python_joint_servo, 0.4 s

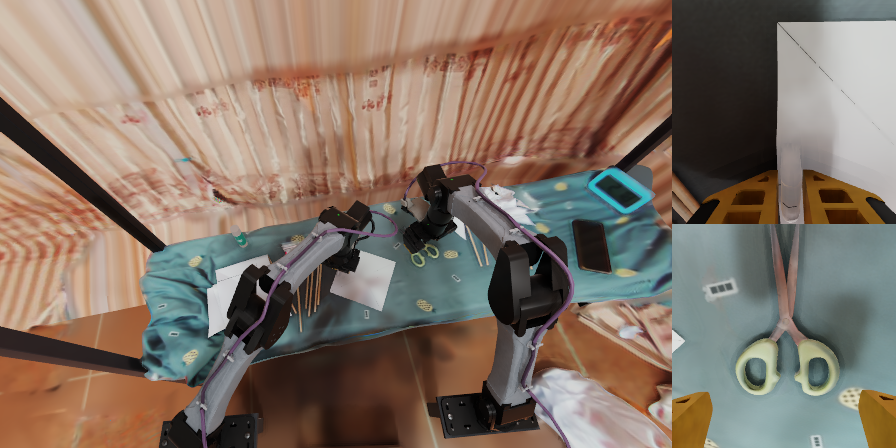R joints 8 124 100 -64 0 -19, 416 -248 66, 2 1 -100, 45 -89 0, 75. L joints -40 148 129 -70 0 -15, 380 -12 9, 1 -1 -100, -42 -91 1, 8. Camera 46 20 835, 50 -3 -87, -8 -100 -1
right.servo_j([0.141, 2.160, 1.737, -1.123, -0.007, -0.326])
right.gripper.move(0.075)
left.servo_j([-0.700, 2.580, 2.244, -1.216, 0.001, -0.269])
left.gripper.move(0.008)

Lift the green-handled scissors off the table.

right.servo_j([0.164, 2.383, 1.986, -1.263, 0.025, -0.295])
right.gripper.move(0.046)
left.servo_j([-0.707, 2.469, 2.164, -1.181, 0.009, -0.317])
left.gripper.move(0.000)
